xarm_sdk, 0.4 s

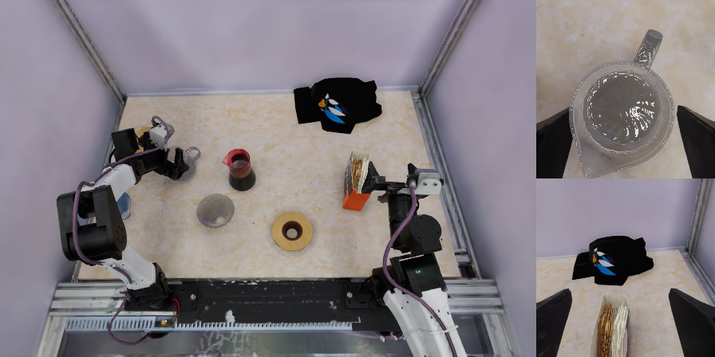R 243 -298 284, 98 -5 19, -4 -100 -7, 91. L 409 302 78, 68 -45 -59, -54 -84 3, 91. Camera -157 -31 955, 49 3 -87, 0 -100 -4
right.set_servo_cartesian([243.4, -297.9, 284.5, -20.6, -78.5, -162.0])
right.set_gripper_position(850)
left.set_servo_cartesian([409.3, 301.6, 78.0, 177.4, -54.1, -30.3])
left.set_gripper_position(846)

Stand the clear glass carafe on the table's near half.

right.set_servo_cartesian([243.4, -297.9, 284.6, -20.6, -78.4, -162.0])
left.set_servo_cartesian([419.5, 302.8, 77.8, 178.5, -54.3, -29.2])
